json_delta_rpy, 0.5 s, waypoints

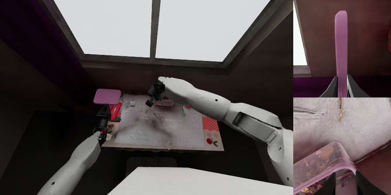R 549 4 137, 11 12 -99, 53 84 16, 24. L 477 322 147, 100 -5 -1, -1 0 -100, 11. Base. Head 0 62. Camera 160 60 878, 47 0 -89, 1 -100 1

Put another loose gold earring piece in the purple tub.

{"right": {"position": {"x": -31.7, "y": 41.6, "z": -74.1}, "rotation": {"roll": -8.2, "pitch": 8.0, "yaw": -21.6}, "grip": 0.26}, "left": {"position": {"x": 0.0, "y": -0.1, "z": -0.1}, "rotation": {"roll": 0.1, "pitch": 0.0, "yaw": -0.1}, "grip": 0.00}, "head": {"pan": 0.0, "tilt": -0.1}}
